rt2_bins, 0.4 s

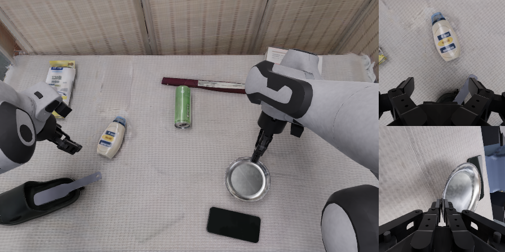R 466 -193 75, -57 25 -78, -70 35 62, 5. L 487 344 183, 10 -11 -99, -66 -75 1, 85. Camera 226 -1 861, 40 1 -92, 0 -100 -1

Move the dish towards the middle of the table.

0 139 163 126 127 128 100 255 128 128 128 128 128 128 0
